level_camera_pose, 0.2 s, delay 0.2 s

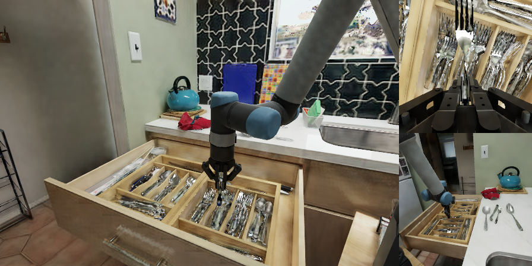R 68 373 550, 0 100 4, 99 1 -14, 8. Camera 301, 0 33 94, 100 1 0
R517593388500600504599501486008

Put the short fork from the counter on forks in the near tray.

R519611384501600503595500469000
